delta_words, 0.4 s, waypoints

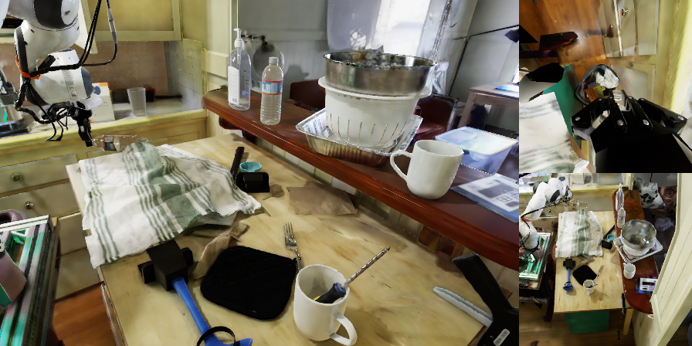R -633 452 1087, -8 97 22, -37 -23 90, 23. Camera 467, 2 46 89, 100 -4 0

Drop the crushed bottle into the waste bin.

R left 19 down 129 away 29 tipnear 8 ccw 2 tipright 1 close 23
